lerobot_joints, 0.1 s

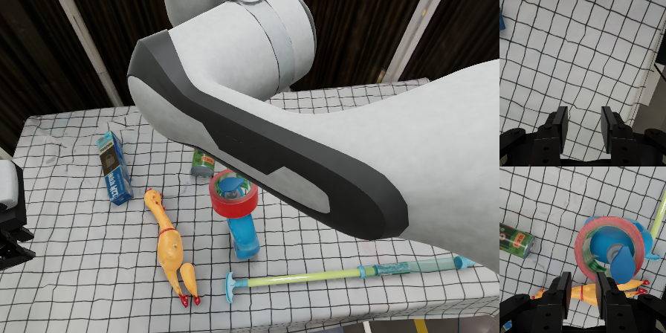R joints 57 -5 -23 -111 -2 107 64, 454 40 380, 1 0 -100, -96 -27 -1, 21. L joints 45 -41 -18 -152 -13 112 62, 309 387 312, 0 0 -100, -95 -31 0, 28. Camera 120 20 851, 50 -4 -87, -8 -100 0
{"right_j1.pos": 56.6, "right_j2.pos": -4.5, "right_j3.pos": -23.0, "right_j4.pos": -111.0, "right_j5.pos": -2.1, "right_j6.pos": 106.8, "right_j7.pos": 63.7, "right_grip.pos": 25, "left_j1.pos": 44.8, "left_j2.pos": -41.4, "left_j3.pos": -18.3, "left_j4.pos": -151.9, "left_j5.pos": -13.1, "left_j6.pos": 111.6, "left_j7.pos": 62.4, "left_grip.pos": 33}

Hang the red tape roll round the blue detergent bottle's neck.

{"done": true}
